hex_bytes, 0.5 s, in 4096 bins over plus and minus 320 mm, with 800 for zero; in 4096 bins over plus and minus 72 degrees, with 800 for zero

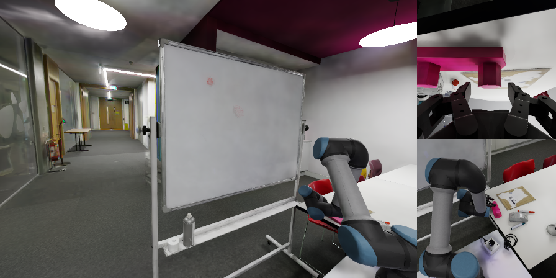R 863 594 1074, 82 53 21, -25 0 97, 54. Camera 654, 0 13 99, 100 -3 0

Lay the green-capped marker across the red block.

79280279C8028019655E4
